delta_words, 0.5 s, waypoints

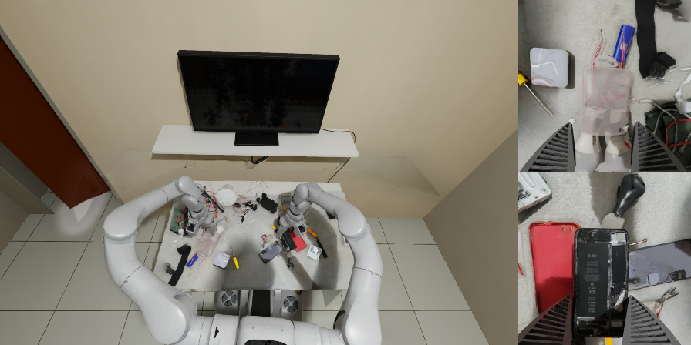R 174 1186 606, -12 99 2, -89 -9 -44, 63. L -233 1110 577, 2 100 6, -96 0 28, 75. Camera 1247, 2 75 66, 100 -3 0

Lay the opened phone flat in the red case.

R right 27 down 3 away 7 ccw 2 close 8 L right 0 tipaway 0 open 1
